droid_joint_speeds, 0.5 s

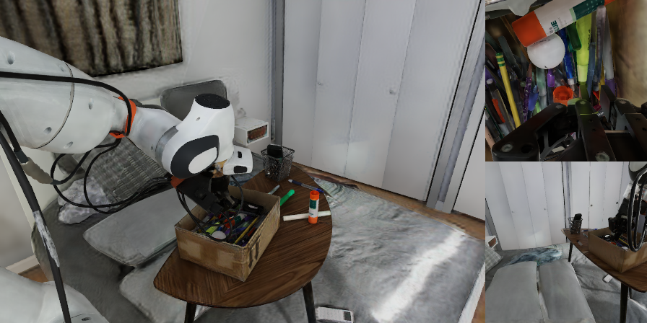R joints -5 -27 15 -149 25 135 0, 435 117 107, 17 24 -96, 8 96 25, 18. Camera -52 -349 590, 71 53 -45, 58 -81 -5

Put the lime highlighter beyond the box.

[0.01, 0.08, 0.02, 0.00, 0.00, 0.08, 0.00, 0.78]
